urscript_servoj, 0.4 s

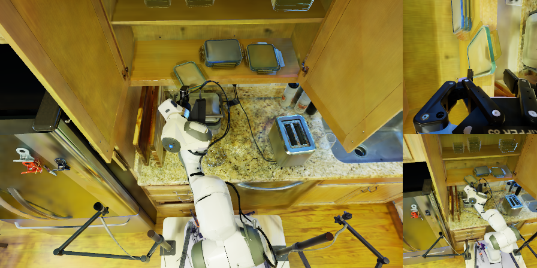R joints -7 -36 22 -136 -57 162 -17, 171 -540 559, -14 -94 -31, 4 31 -95, 49. Camera 126 175 1414, -1 -51 -86, -100 3 0
servoj([-0.1181, -0.6283, 0.3916, -2.3746, -0.9914, 2.8358, -0.2895])
rq_move(104)

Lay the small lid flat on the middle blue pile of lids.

servoj([-0.6071, -0.6610, 0.7438, -2.3147, -1.4806, 3.0200, 0.3665])
rq_move(127)
